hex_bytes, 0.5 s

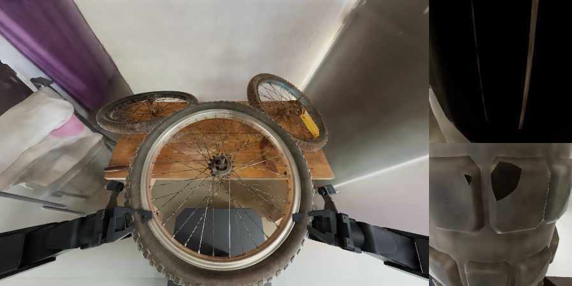R 192 381 7, -97 -3 25, -2 100 4, 35. L -157 372 12, 98 3 22, 4 -100 -5, 35. Base. Camera 619, 0 87 50, 100 0 0

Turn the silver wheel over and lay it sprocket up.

99AB2188C72C7F9B31FFF99F4CD8448B97F04BEFFF800800800
